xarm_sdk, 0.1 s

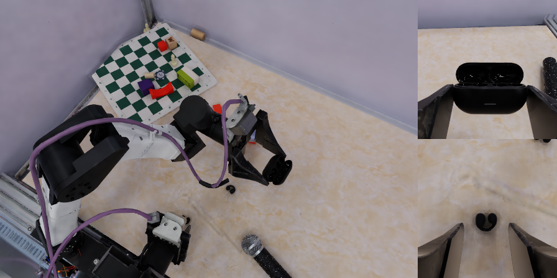R 170 89 56, 90 8 -44, 10 -99 3, 44. L 365 -41 203, -9 -99 12, -100 9 3, 69. Camera 142 -5 753, 35 19 -92, 49 -87 1
right.set_servo_cartesian([170.3, 88.9, 55.6, 175.6, -64.1, 9.7])
right.set_gripper_position(430)
left.set_servo_cartesian([364.8, -41.2, 203.2, 12.9, -83.0, 71.8])
left.set_gripper_position(670)

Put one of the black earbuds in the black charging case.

right.set_servo_cartesian([169.9, 88.1, 53.5, 176.2, -69.1, 8.6])
right.set_gripper_position(421)
left.set_servo_cartesian([363.8, -41.1, 206.8, 7.1, -82.8, 77.3])
left.set_gripper_position(270)
